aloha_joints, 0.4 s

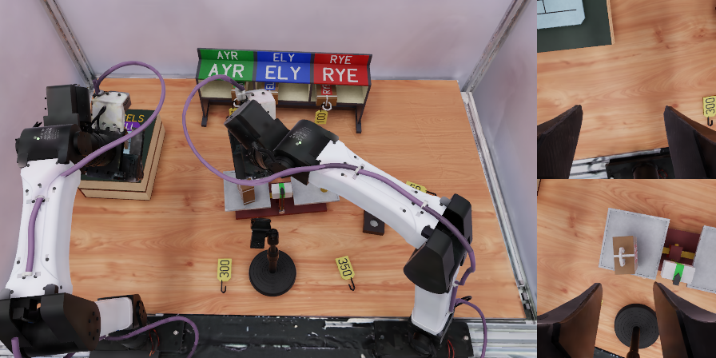R joints 55 107 108 -54 18 34, 294 58 237, 60 29 -75, 31 -94 -12, 49. L joints 7 72 79 -66 9 13, 273 322 245, 53 -10 -84, -15 -99 2, 74. Camera -164 16 965, 50 1 -86, 2 -100 0
[0.118, 1.259, 1.385, -1.155, 0.159, 0.230, 0.81, 0.962, 1.866, 1.889, -0.943, 0.312, 0.596, 0.54]

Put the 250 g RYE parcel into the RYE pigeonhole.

[0.124, 1.266, 1.411, -1.196, 0.122, 0.219, 0.81, 0.965, 2.156, 2.100, -1.093, 0.273, 0.552, 0.55]
